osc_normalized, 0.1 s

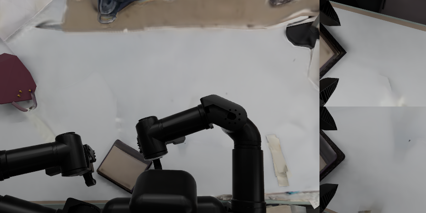R 298 36 68, -1 0 -100, -96 -28 1, 94. L 246 297 68, -1 1 -100, 97 26 -1, 94. Camera -18 -4 1198, 44 1 -90, -1 -100 -2

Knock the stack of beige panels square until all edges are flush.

[-0.001, 0.001, -0.002, 0.000, 0.000, 0.000, -0.99, 0.000, 0.000, 0.000, 0.000, 0.000, 0.000, -1.00]
